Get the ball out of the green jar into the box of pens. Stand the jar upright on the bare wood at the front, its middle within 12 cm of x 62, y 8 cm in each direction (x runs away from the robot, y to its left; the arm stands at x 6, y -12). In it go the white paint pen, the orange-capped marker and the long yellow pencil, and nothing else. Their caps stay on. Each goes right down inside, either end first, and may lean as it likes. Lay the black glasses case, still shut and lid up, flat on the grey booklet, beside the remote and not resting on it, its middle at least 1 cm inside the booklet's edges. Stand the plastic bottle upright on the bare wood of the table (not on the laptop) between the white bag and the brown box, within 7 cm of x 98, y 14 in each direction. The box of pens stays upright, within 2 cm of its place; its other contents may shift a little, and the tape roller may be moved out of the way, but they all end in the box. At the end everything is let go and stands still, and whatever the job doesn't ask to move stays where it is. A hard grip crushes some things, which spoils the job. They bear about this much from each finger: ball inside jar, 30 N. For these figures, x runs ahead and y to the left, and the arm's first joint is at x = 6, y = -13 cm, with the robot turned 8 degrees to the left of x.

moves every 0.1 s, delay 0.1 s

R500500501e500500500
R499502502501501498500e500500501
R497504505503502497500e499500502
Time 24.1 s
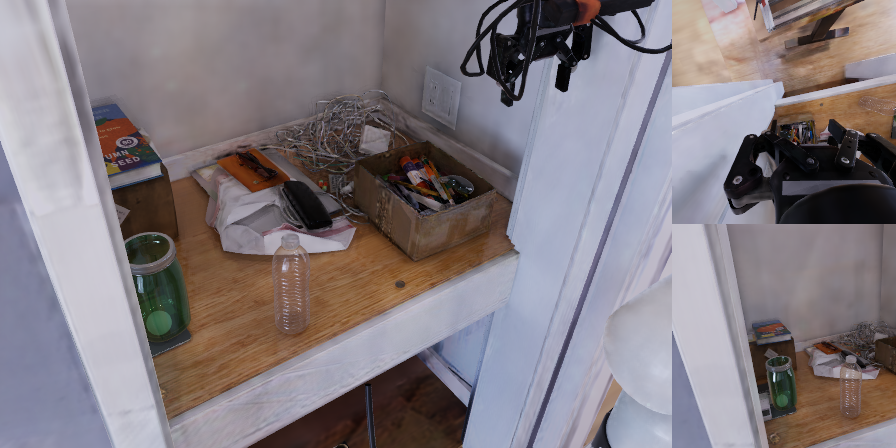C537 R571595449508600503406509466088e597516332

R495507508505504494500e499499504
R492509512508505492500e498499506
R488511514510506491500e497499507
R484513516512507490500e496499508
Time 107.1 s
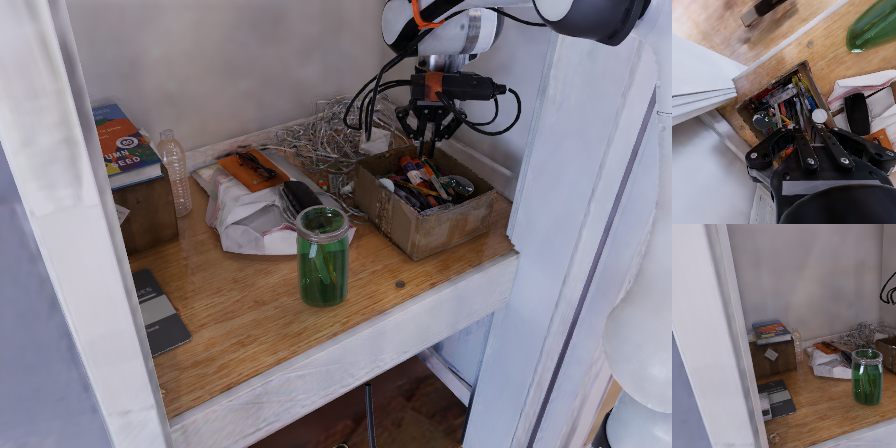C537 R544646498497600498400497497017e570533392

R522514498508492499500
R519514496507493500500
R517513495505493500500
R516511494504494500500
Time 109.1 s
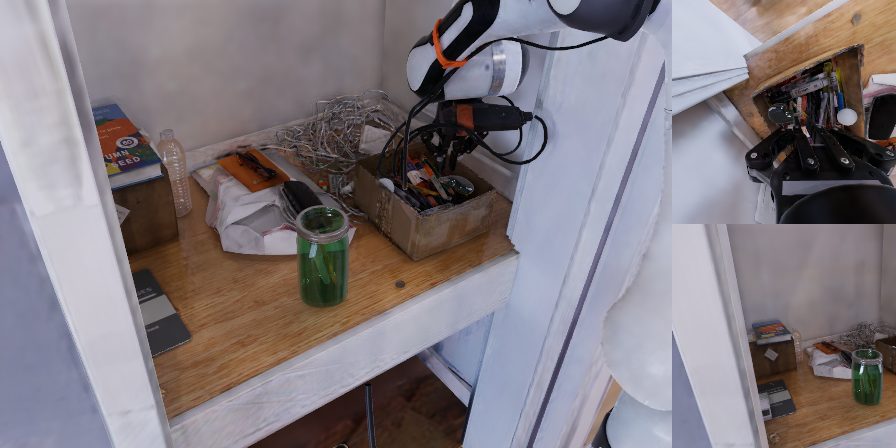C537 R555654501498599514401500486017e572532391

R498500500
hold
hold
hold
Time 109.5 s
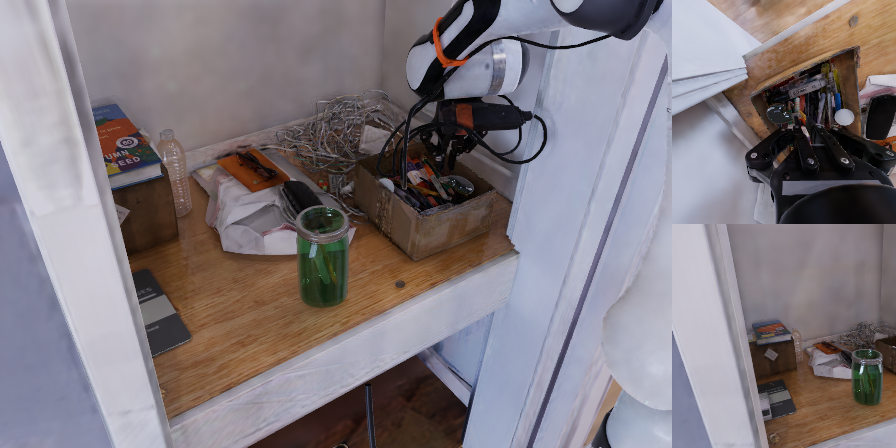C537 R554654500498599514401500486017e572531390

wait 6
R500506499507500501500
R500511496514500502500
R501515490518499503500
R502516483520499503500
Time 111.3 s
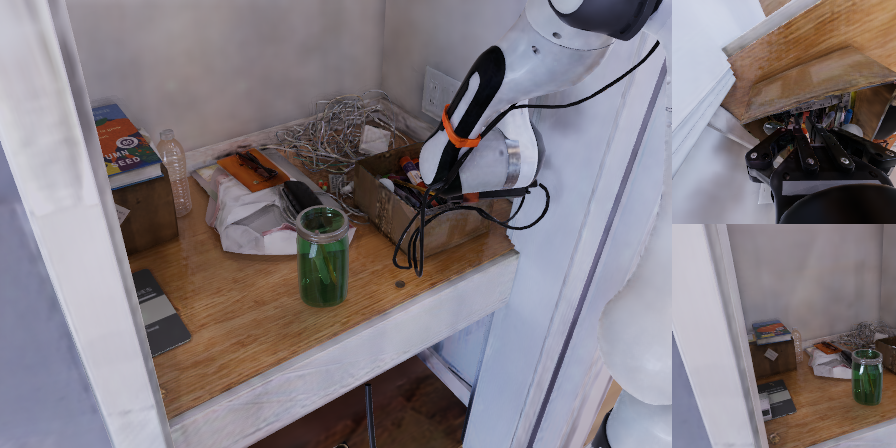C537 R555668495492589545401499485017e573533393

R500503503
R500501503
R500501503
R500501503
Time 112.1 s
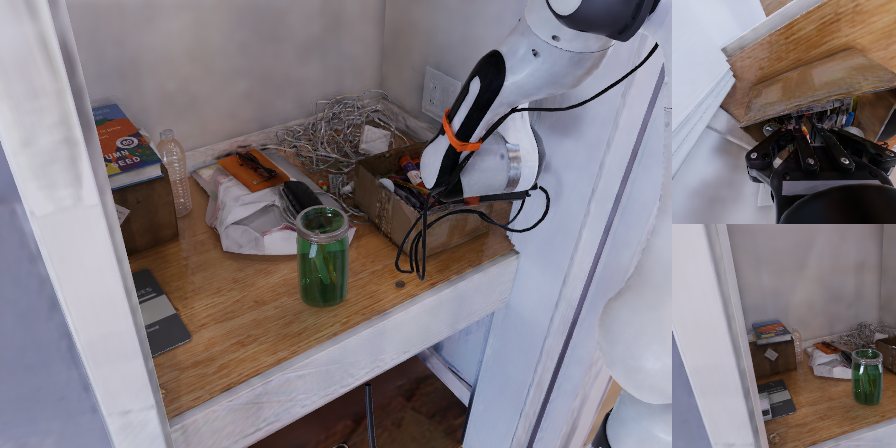C537 R555669495492589545401499484016e573534394

R500501502500500499485
R500500501500500499493
R500500500500500499493
R500500500500500500493
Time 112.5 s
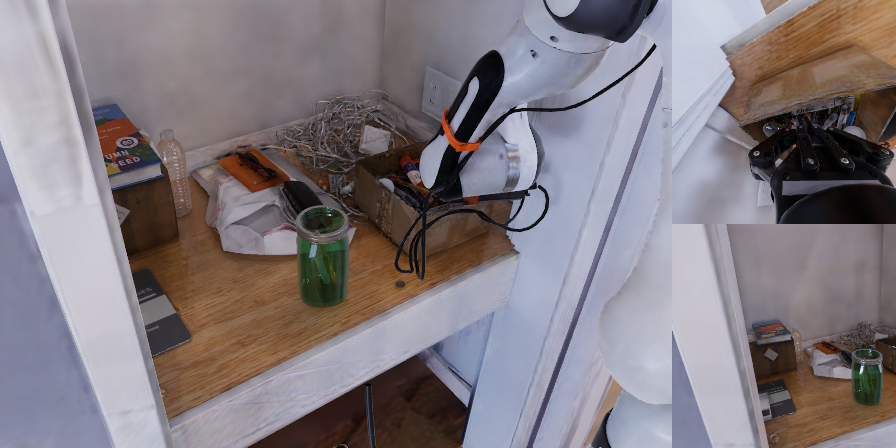C537 R555669496492589546401500484007e573534394

hold
hold
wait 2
R496500499500504500493
R492499498500507500493
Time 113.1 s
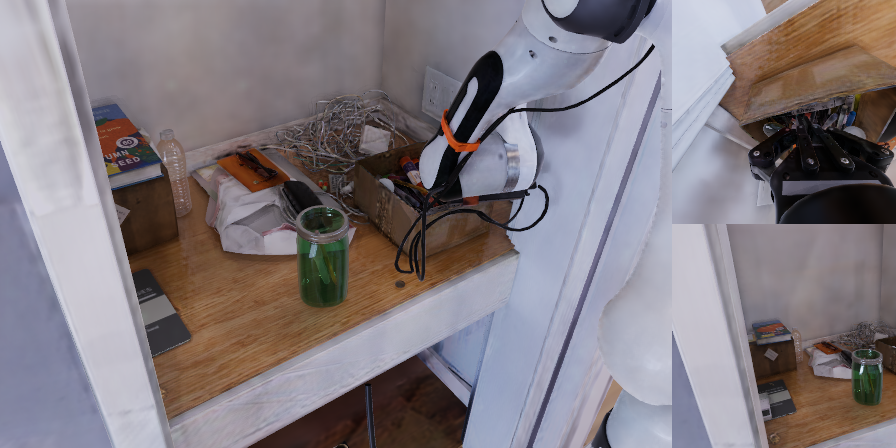C537 R555669496493589546401500484007e571534394

R485497497500512500493
R480496496499516501493
R479478495499514501493
R481462496499511502493
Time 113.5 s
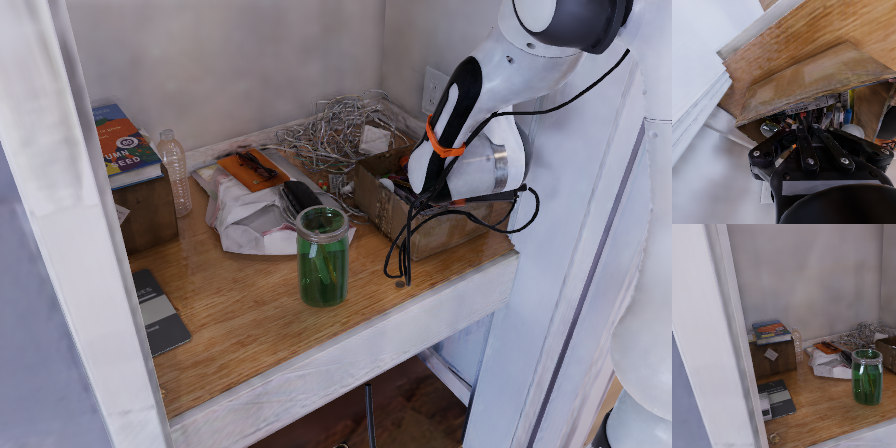C537 R551668496497588547400501492007e564534390

R487446497499507502493
R491435495499506503493
R496449492498504503493
R498468489497503503493
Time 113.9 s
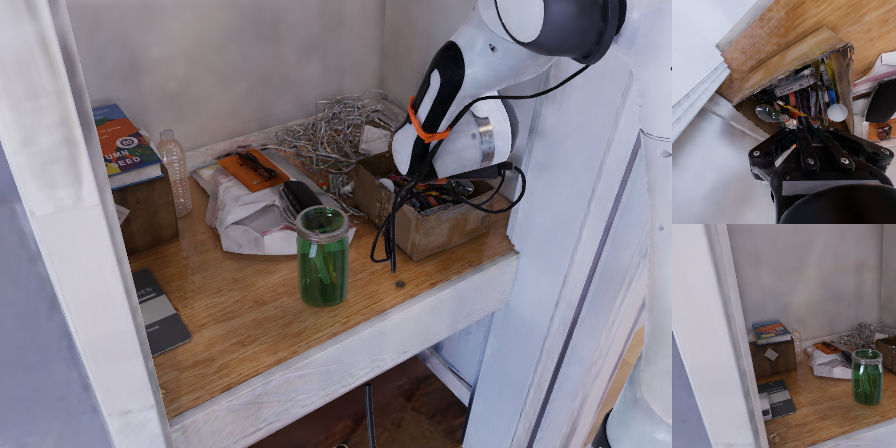C537 R547655498501587548400502497007e558530382

R500487488497502503493
R502497488497502502493
R502501488497502501493
R501501489498502501493
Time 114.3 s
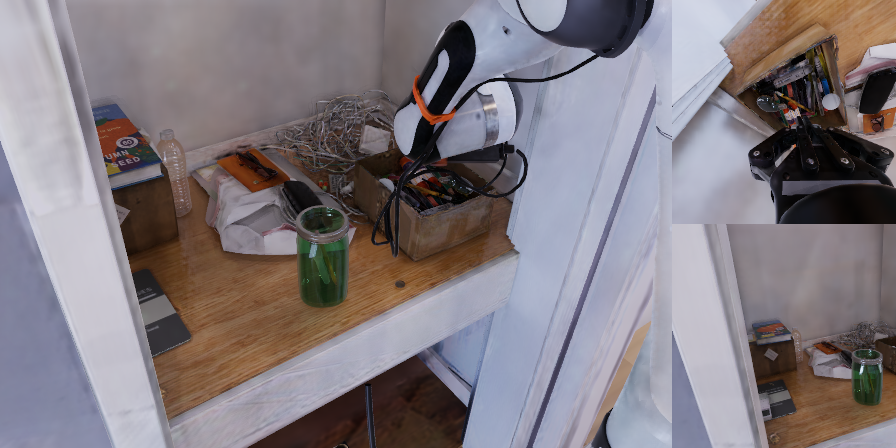C537 R546649497500588548400501498007e561527378

R500499491
R499497493
R499497495
R500497497
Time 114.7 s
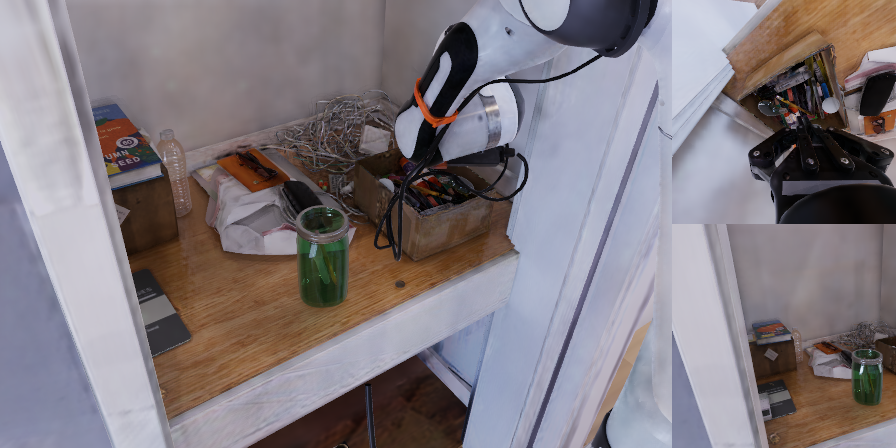C537 R546650495501588547400501500007e561527377

R500498499
hold
hold
hold
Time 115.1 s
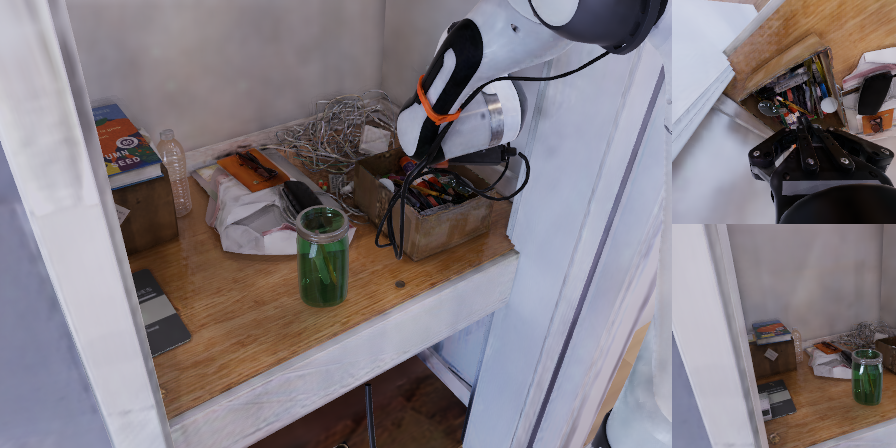C537 R546649494500589546400500500007e562526376

hold
R500501502
R500501502
R500501502
R500501502
R500501502
R495494496495501501493
R489487489491502503493
R480474481485504505493
R472462474480505507493
R468454469478505509493
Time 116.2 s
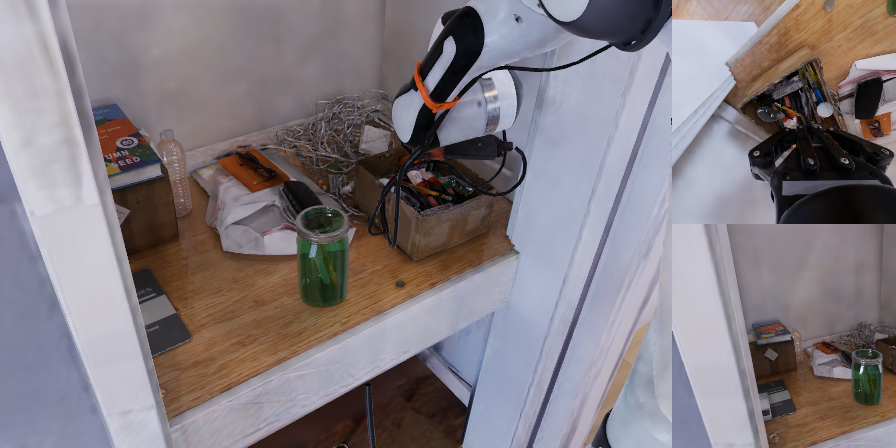C537 R544647490500593537400499503007e564524374

R466450468477505510493
R465452466476505511493
R463454466476506511493
R461457467476506510493
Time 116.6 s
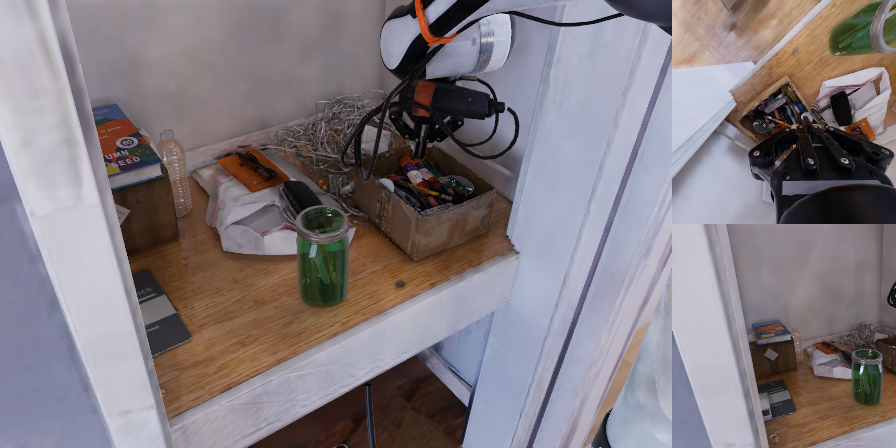C537 R536634480494599513401493509007e571521369

R461458468476506510493
R459461469475506510493
R458463469475506510493
R458469471477506509493
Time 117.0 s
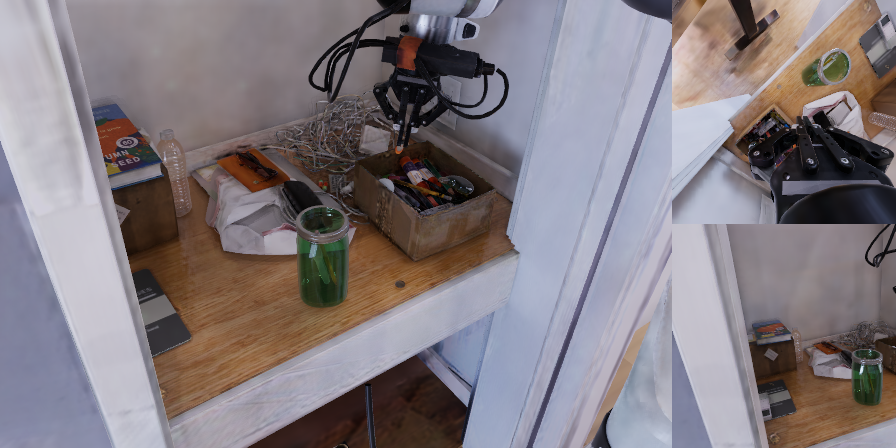C537 R526622468485598488402487518007e572520368

R458477473479506508493
R463485479483505506493
R462490479483504506493
R461491477483504506493
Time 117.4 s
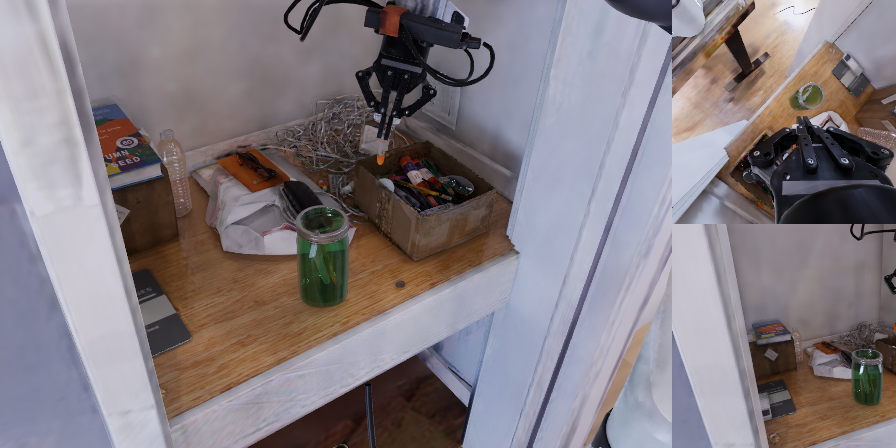C537 R517614458478592469404485525007e570521370

R461492477483505506493
R460492476483505507493
R459491474482505507493
R460491476483505507493
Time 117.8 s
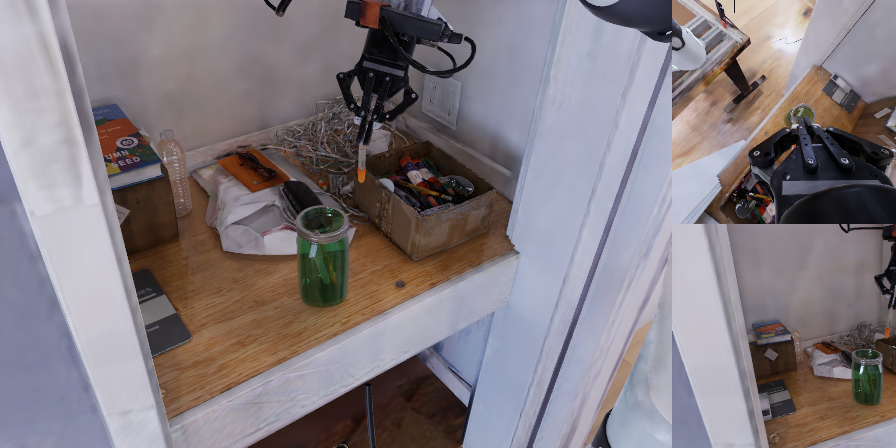C537 R508611448472585455406486531007e567522372

R459495476482505507493
R457499475481506507493
R462502481484505506493
R470518493488504505493
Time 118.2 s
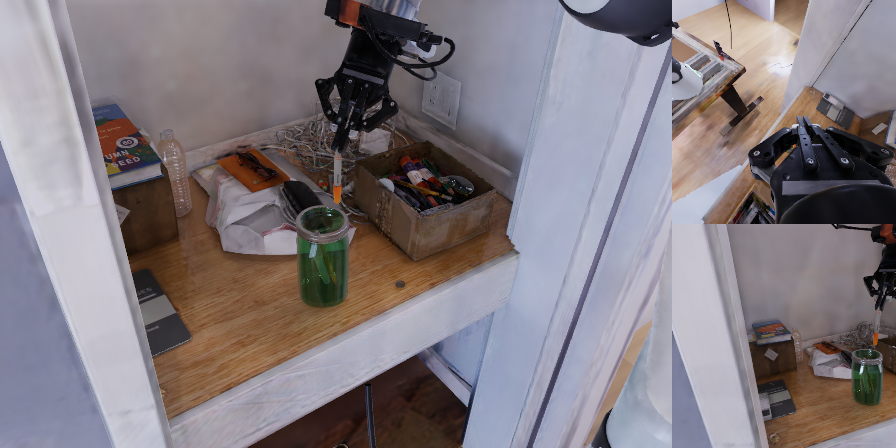C537 R499609439466574442408487537007e565524374

R477531505492503503493
R483527509494503503493
R486533513496502503493
R486536516497502504493
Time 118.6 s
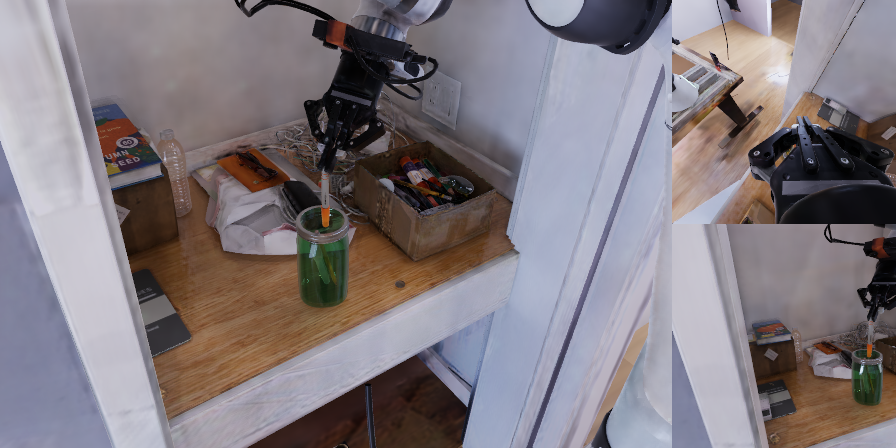C537 R495616436465569437409491541007e561527378

R486541519498501504493
R485547521498501504493
R484549522498501504493
R484547521499501504493
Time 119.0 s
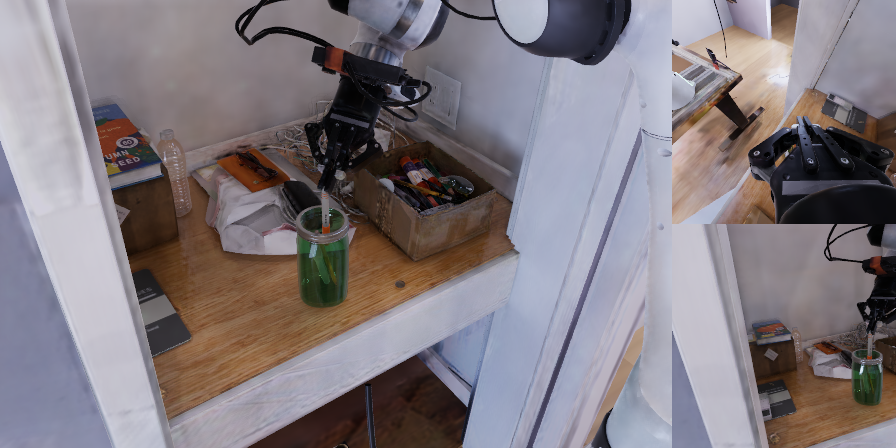C537 R495627438465566434409493542007e557532383

R484538519500501505493
R485532518500501505493
R485526516500501505493
R486523515501501505493
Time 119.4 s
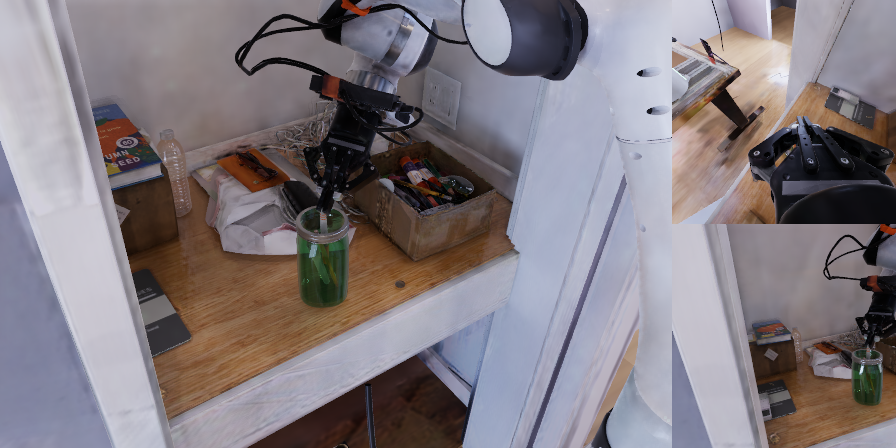C537 R494638441465565433409495542007e552538388

R486521514501501505493
R486518513501502506493
R486516513501502506493
R487515512502502506493
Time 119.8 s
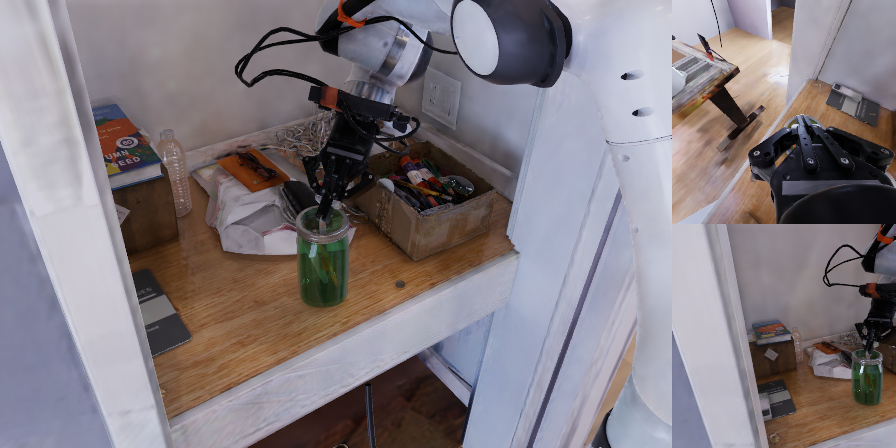C537 R494642442466565432409496542007e551540391

R487515512502501505493
R487515511502501505493
R487514511501501505493
R488512511501502505493
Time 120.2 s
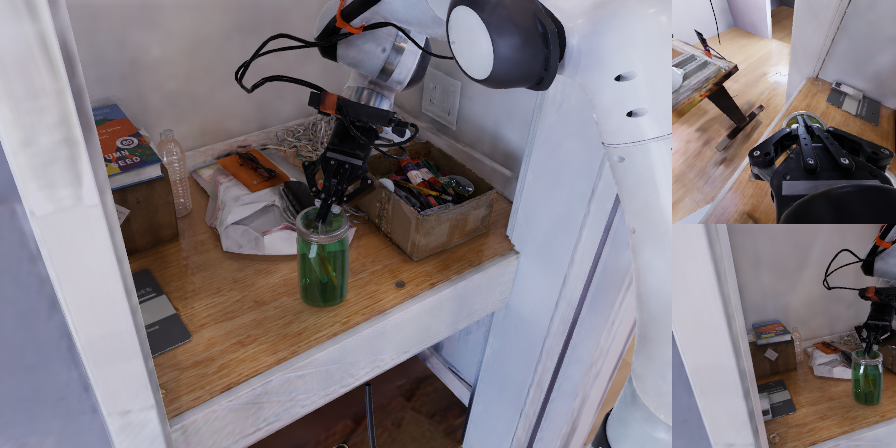C537 R493645443466565432409495542007e550542392

R488509511501502506493
R488507510502502506493
R488506510502502506493
R488506509502502505493
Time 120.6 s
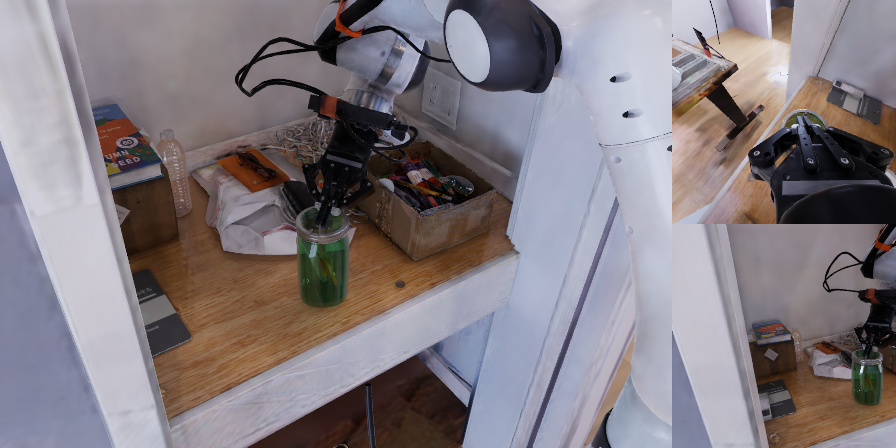C537 R493646443465565432409495542007e550543393

R490505507501501504493
R494504505
R496503504
R498501502
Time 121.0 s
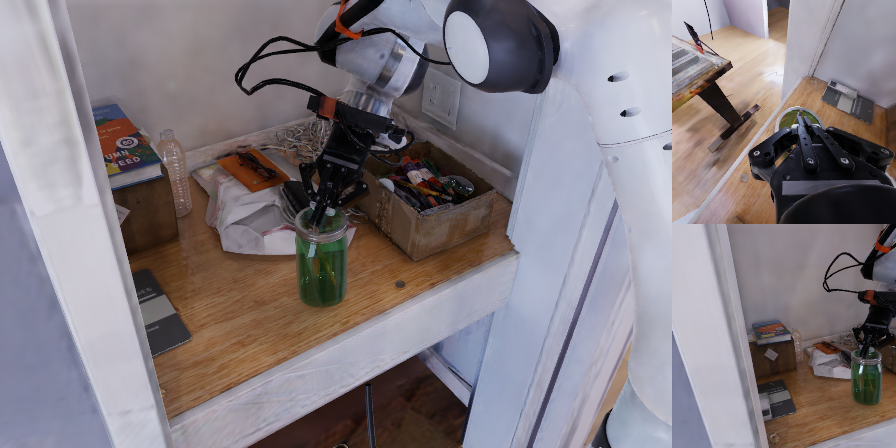C537 R491647445462564433410491543007e550544394

hold
hold
hold
hold
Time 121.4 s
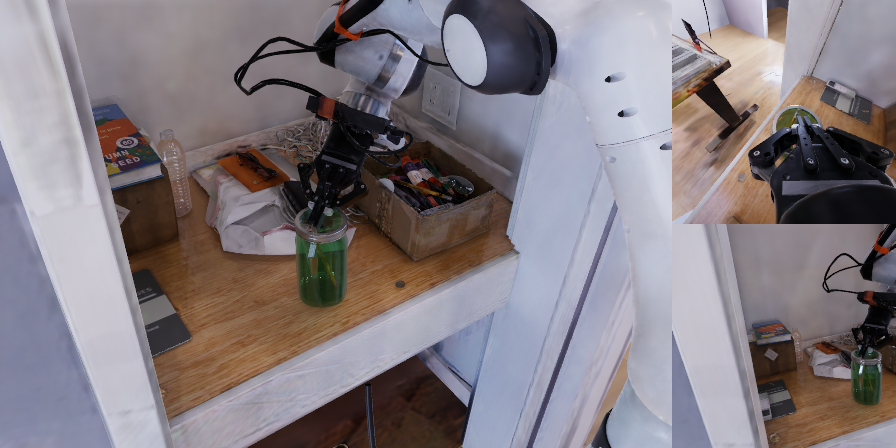C537 R490648446462564433410490543007e550544394

hold
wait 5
R501499499500500500514
R501499499500500500511
R501499499500500500511
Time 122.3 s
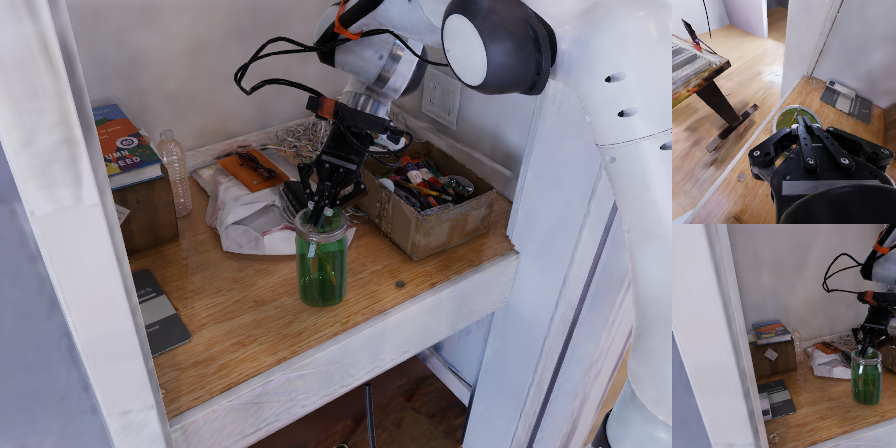C537 R490648446462564433410490543011e550544394

hold
hold
hold
hold
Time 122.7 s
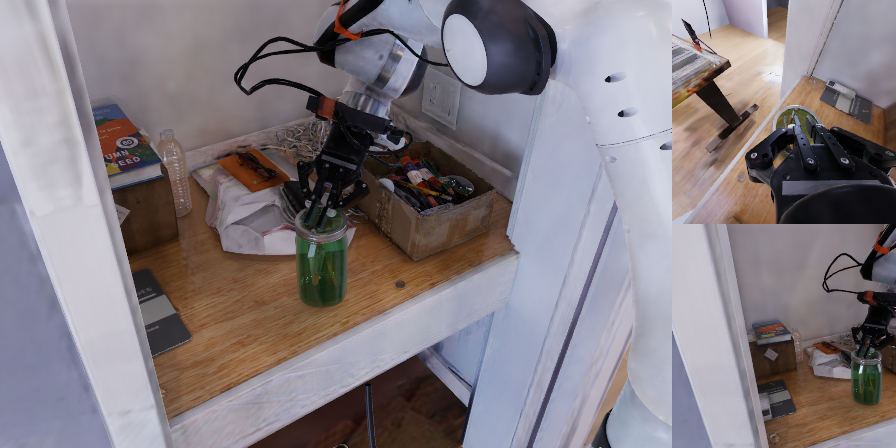C537 R490648446462564433410490543018e550544394

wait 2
R501500498
R501500498
R501500498
R501492499
R501483499
R500474506505497499507
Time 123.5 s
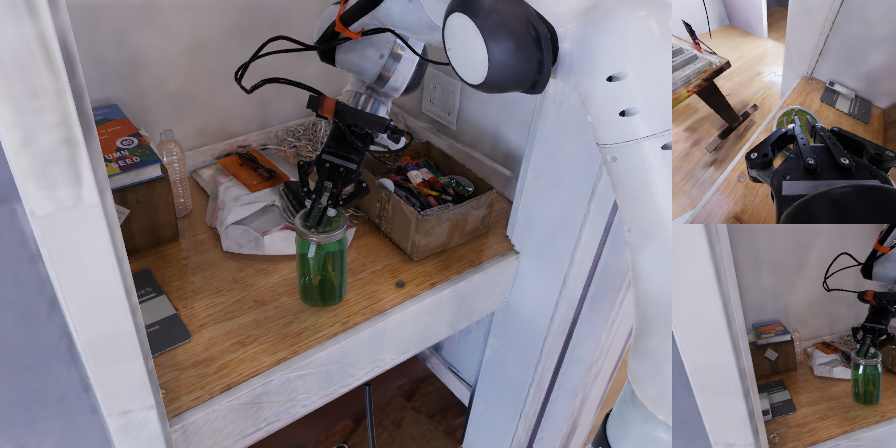C537 R490647446461564434410490543018e550544394

R501468512509494498507
R500472520514490497514
R497480528519488497509
R495489533522487497516
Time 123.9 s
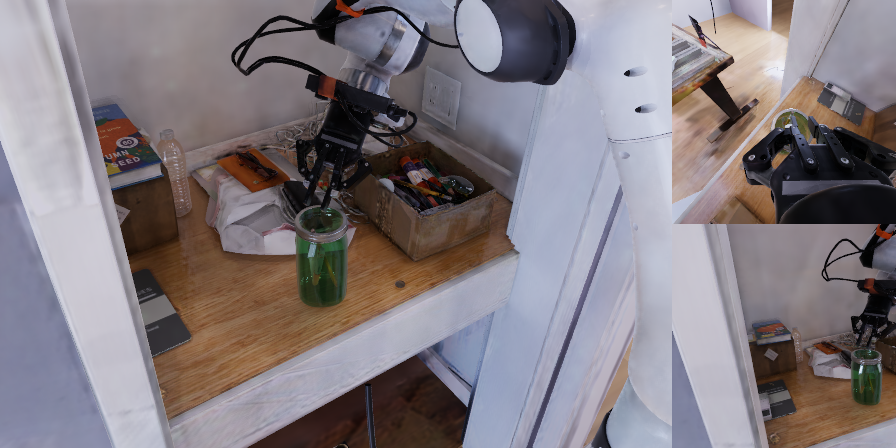C537 R491639448465570437408487537030e552540391

R495496536523485497509
R495500537523485497516
R496502539523484497508
R496505541523484497515
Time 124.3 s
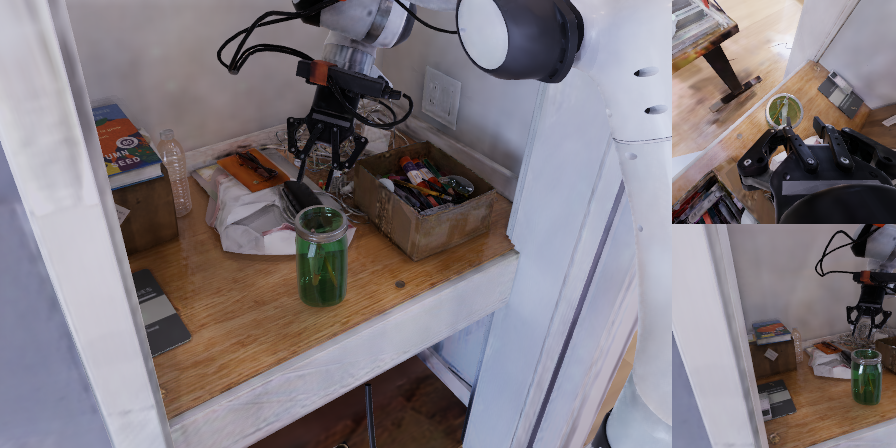C537 R490636457474583451404483521048e551538389

R496507542523484497508
R495512544524484497514
R494516546524484497507
R494524546522484497511
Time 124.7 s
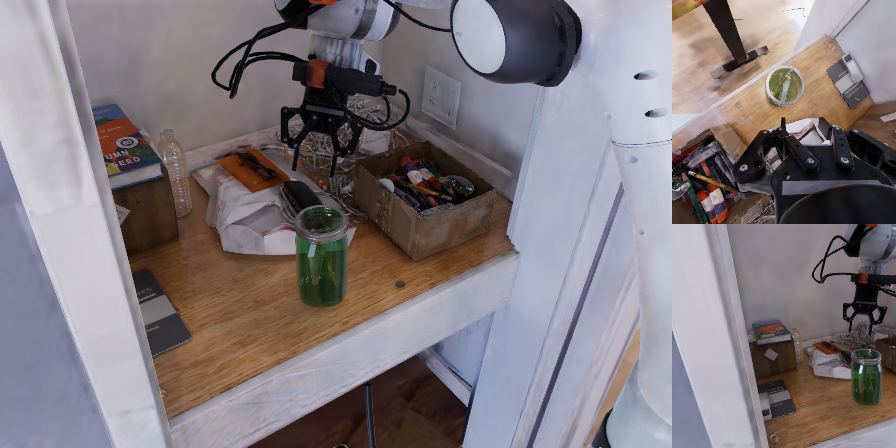C537 R489637468482593468402482503064e549539387

R494531546521485497505
R496531539516488497505
R496534539516488497506
R495535540517488497506
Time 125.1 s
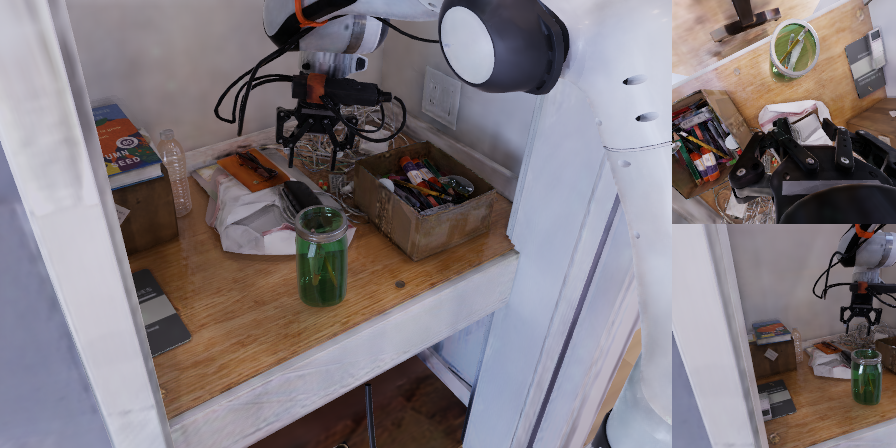C537 R488643480487598485402485488072e547541388

R494531537515489497505
R494533536516488497505
R493532536515488497505
R493531534515489497500
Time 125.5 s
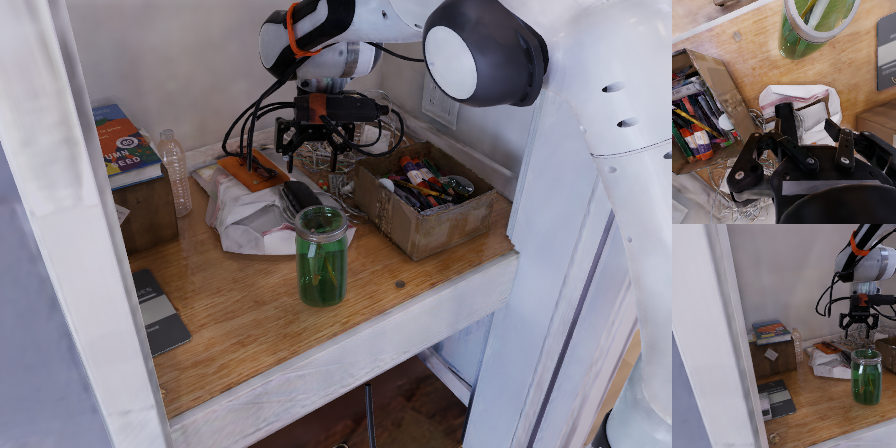C537 R488651490489599499403489477081e544545389

R494524525510491498500
R494521522509492498505
R494518520508493498505
R493517520508493498505
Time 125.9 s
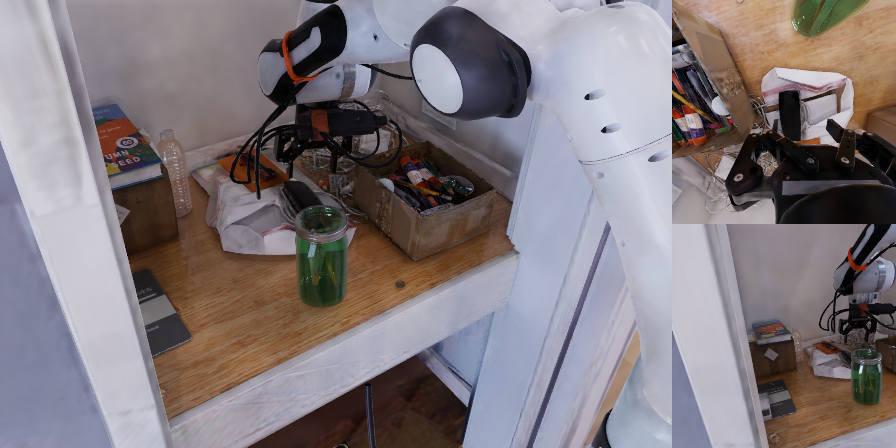C537 R488657496491599509405494470086e541548391

R493516518507493498500
R493516516506494499500
R492514514505494499500
R492514514505495499500
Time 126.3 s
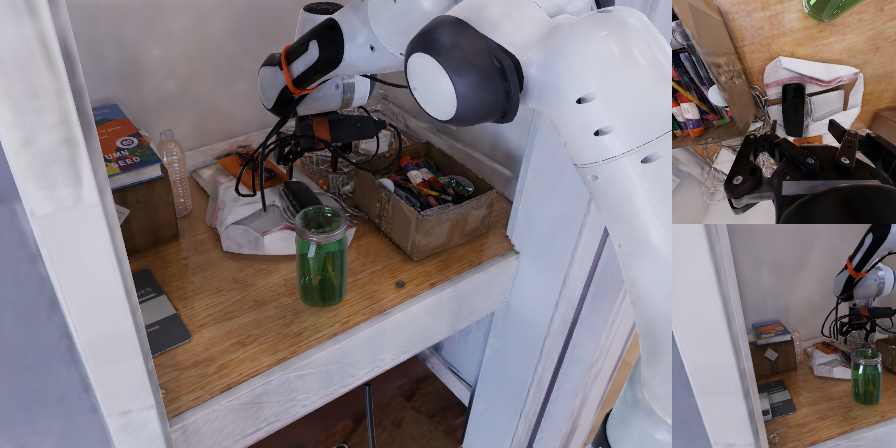C537 R488660500491599515406497466088e540550392

R492513514505495499500
R493513514505495499500
R493512512504495499500
R493510509503496499500
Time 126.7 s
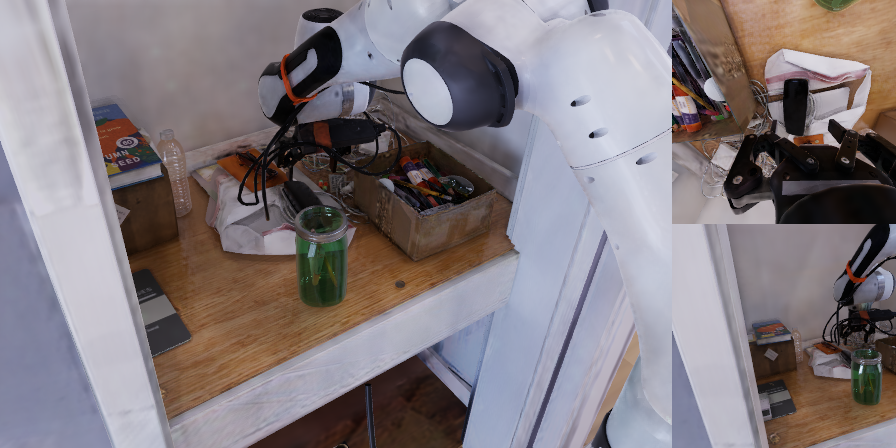C537 R488661502492598518407499464088e539552392

R493508507502497499500
R493507507501497500500
R493507506501497500500
R493507506501497500500
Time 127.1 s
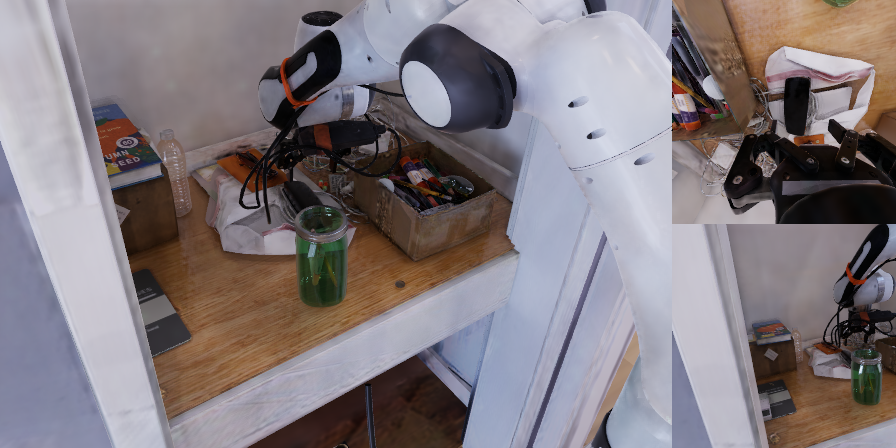C537 R488662503492598519407499463088e539552393

R494506506
R496505506
R498503505
R499501503
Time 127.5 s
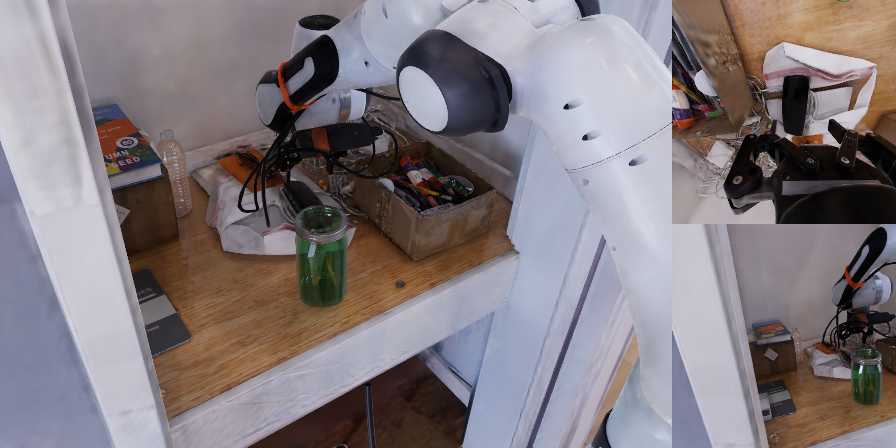C537 R486664504491598520408500461088e538554393

hold
hold
R500498498
R501499498
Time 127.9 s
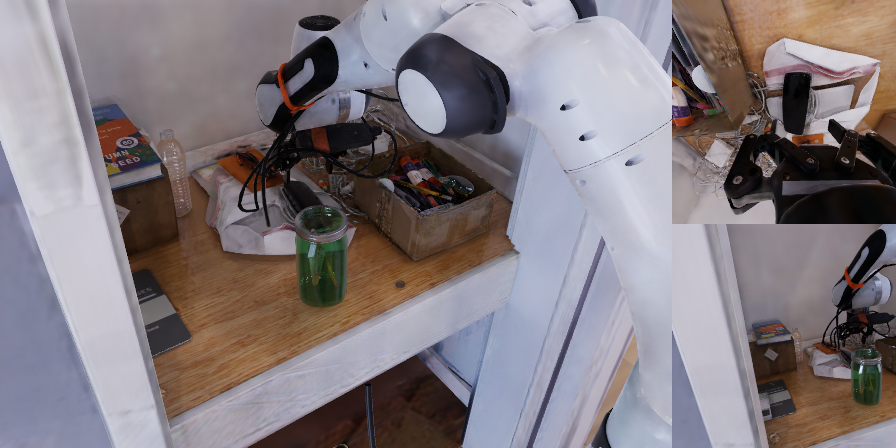C537 R486664505491598520408500461088e538555394

R501499498
R501499498
R501499498
R501499498
R501499498
R502514501
R502529504
R503532505
R501537509
R498538512
R495537514
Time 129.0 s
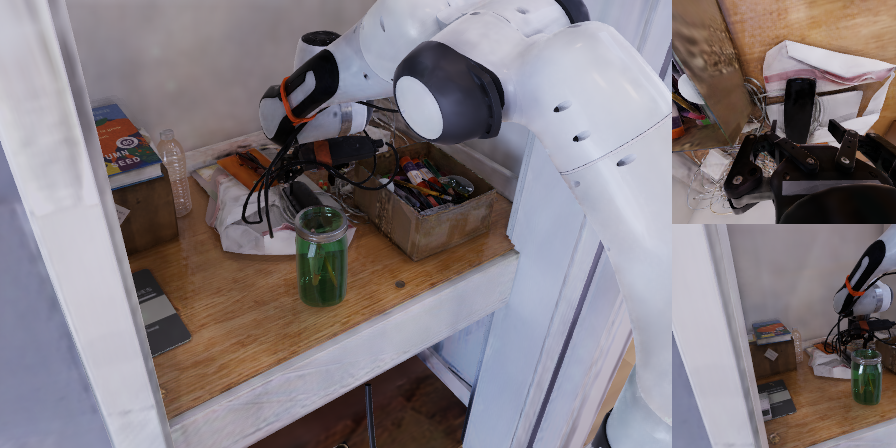C537 R487672505492598518408499461088e538558397

R493536514
R494530514
R494524513
R495515511
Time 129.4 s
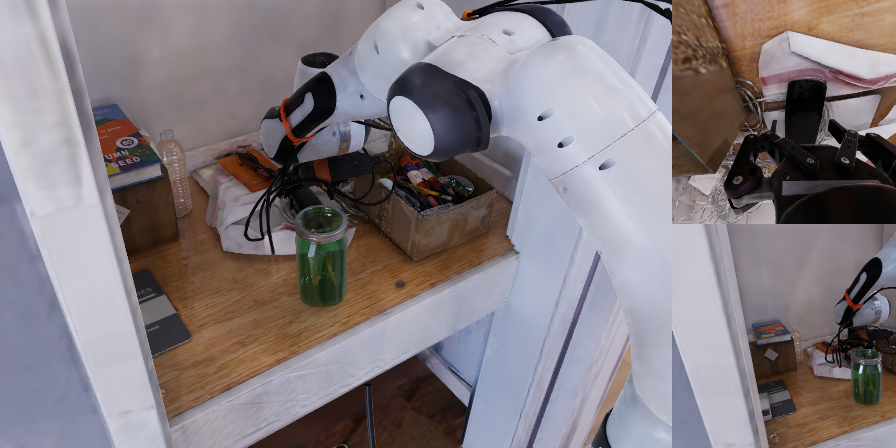C537 R487682506492598518408500461088e537565400

R495508509
R496504507
R496502506
R497503505
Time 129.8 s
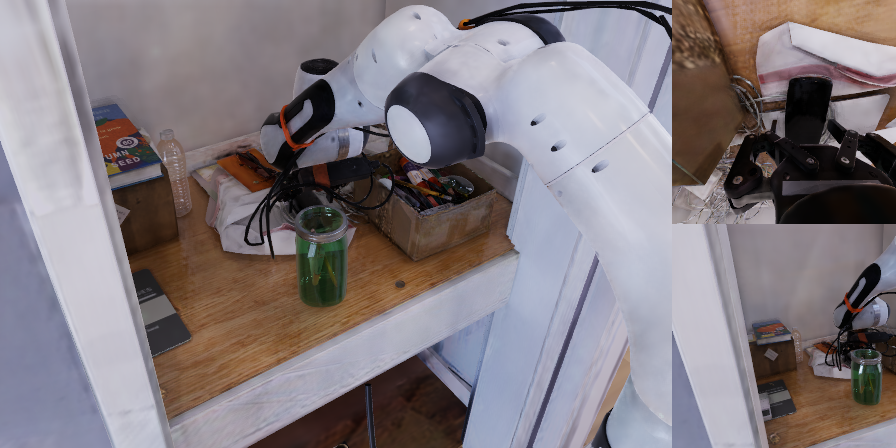C537 R486684508492598519408500461088e537567401

R498503504
R499503503501501500460
R500502502501501500460
R500501501500501500460
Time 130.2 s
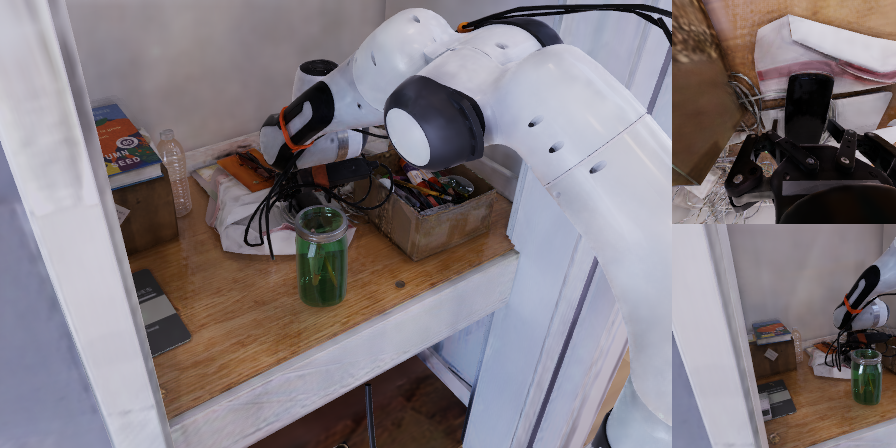C537 R485684509491598520408500460080e537568401

R500500500500501500460
R500499500500501500460
R500499499500501500460
R500499499500501500460
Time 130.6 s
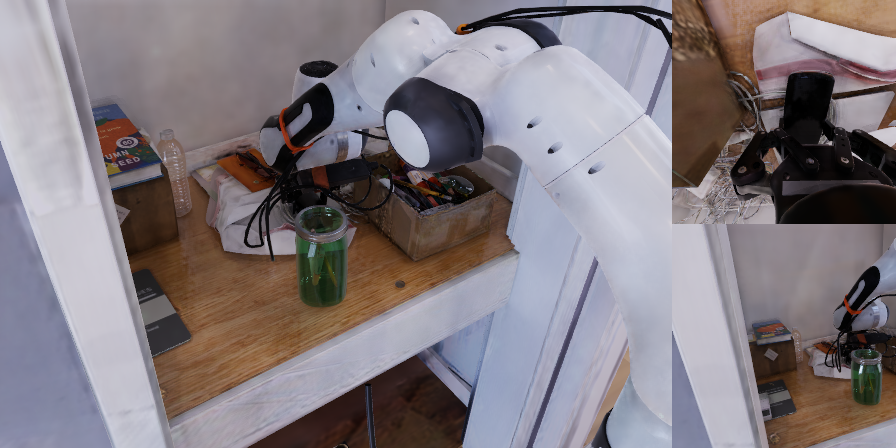C537 R485685509491598520408500460066e537569402

hold
hold
hold
hold
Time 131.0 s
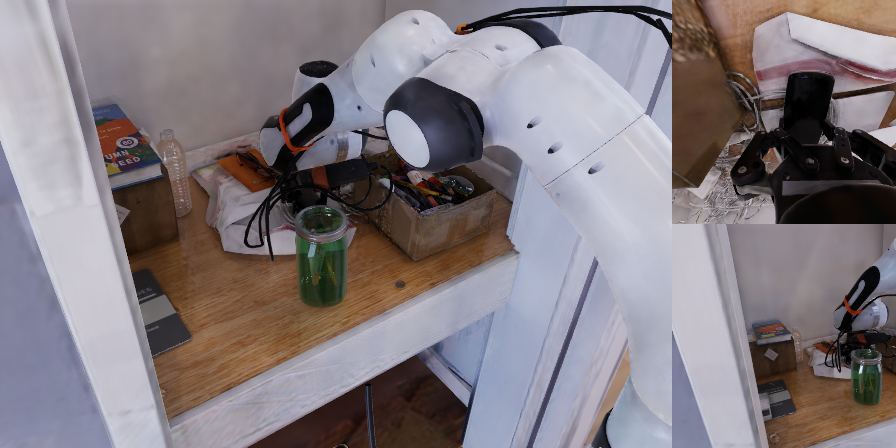C537 R485685509491598520408500461066e537569402

R500493498
R500487496
R498473492
R496459486
R494445479
